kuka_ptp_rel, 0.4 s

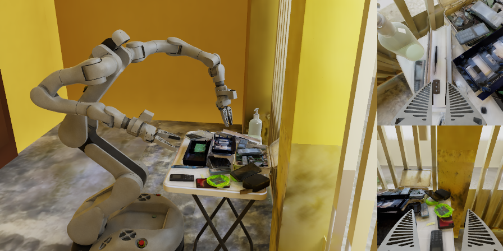R joints -127 2 9 -163 6 -18 6, 338 -256 196, 93 1 -38, 1 -100 -1, 119. L joints -50 61 115 -88 -81 56 -15, 588 310 103, 25 -17 -95, -57 -82 0, 30. Camera 544 -1769 843, -9 93 -34, 100 10 0

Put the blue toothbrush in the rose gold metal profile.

L: PTP_REL {A1 1.58, A2 4.54, A3 -6.52, A4 -16.22, A5 -28.94, A6 2.10, A7 34.37}
L: GRIP(36.3)
